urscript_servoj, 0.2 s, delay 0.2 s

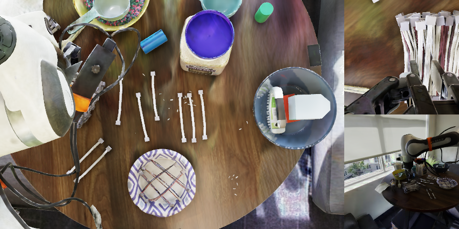R joints 6 42 13 -61 -9 102 -42, 728 180 65, 0 0 -100, -87 49 0, 22. Camera 614 -64 852, 5 3 -100, 0 -100 -3
servoj([0.1076, 0.7245, 0.2201, -1.0684, -0.1502, 1.7814, -0.7403])
rq_move(192)

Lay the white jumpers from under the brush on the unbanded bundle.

servoj([0.0180, 0.5783, 0.2093, -1.2569, -0.1257, 1.8215, -0.6478])
rq_move(54)
